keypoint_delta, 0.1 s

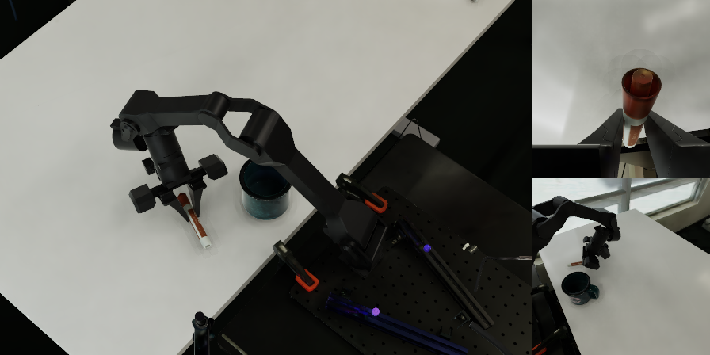R -149 1293 681, 28 83 -49, 89 -3 46, 15. Camera 1325, 0 86 51, 100 0 0

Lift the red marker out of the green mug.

R493509496509496498501497495
